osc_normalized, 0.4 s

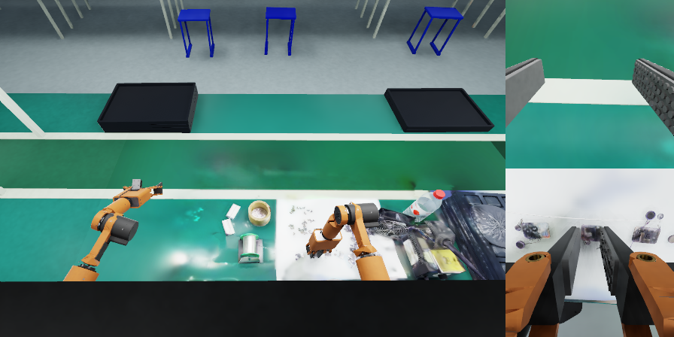R 326 -231 20, -1 0 -100, 9 -100 0, 18. L 563 395 126, 75 0 -66, 1 -100 1, 72. Base. Camera 59 0 925, 59 0 -81, 0 -100 0

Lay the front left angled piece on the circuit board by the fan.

[0.147, 0.132, 0.086, 0.003, -0.003, 0.426, 0.46, 0.000, 0.000, 0.000, 0.000, 0.000, 0.000, -1.00, 0.000, 0.000, 0.000]
